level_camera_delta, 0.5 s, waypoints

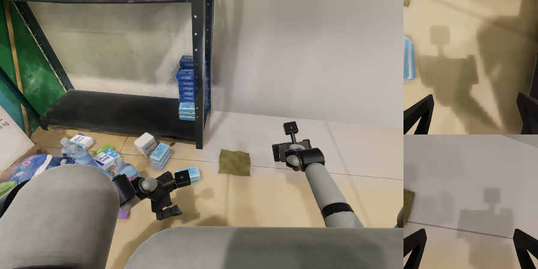R 350 631 517, 14 68 72, 97 -22 2, 89. L -84 630 297, 48 87 13, 25 0 -97, 89. Base. Camera 733, 0 73 69, 100 0 0

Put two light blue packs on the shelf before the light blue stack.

R500500500500500500500 L500500500500499500500 B524502497
